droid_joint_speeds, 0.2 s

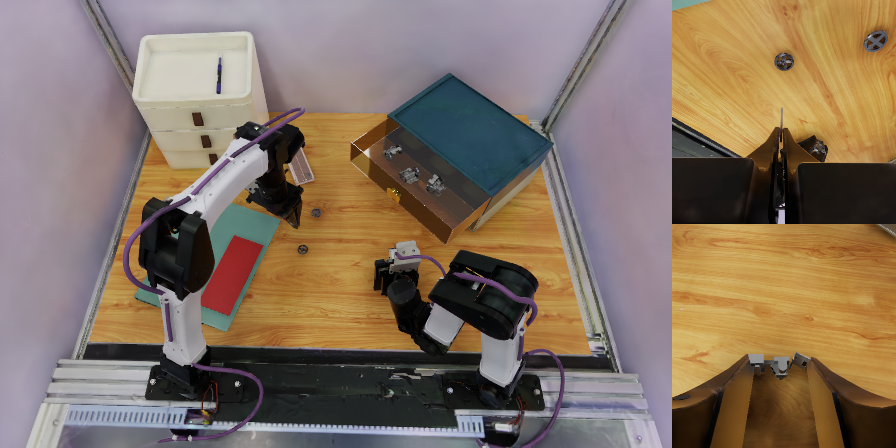R joints 54 108 15 74 42 14, 282 -102 21, 95 18 -24, 18 -98 -1, 46. L joints -24 113 102 -78 0 -84, 327 120 125, 1 0 -100, 86 -51 1, 1. Camera -164 1 957, 51 2 -86, 3 -100 -1

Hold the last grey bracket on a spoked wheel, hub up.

[0.05, -0.78, 0.12, -0.91, 0.04, 0.02, 0.53, 0.00, 0.00, 0.00, 0.00, 0.00, 0.00, 1.00]
